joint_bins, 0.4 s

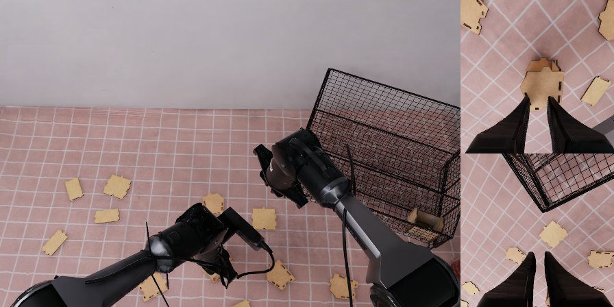R joints 29 108 -93 -2 69 83, 363 -87 153, 15 9 -98, -77 -62 -17, 12. L joints -48 102 -69 -3 59 -2, 224 47 82, 0 0 -100, -70 -71 0, 20. Camera 18 8 939, 47 0 -88, 0 -100 1

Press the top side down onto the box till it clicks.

128 128 128 128 128 128 29 128 127 129 128 127 127 174
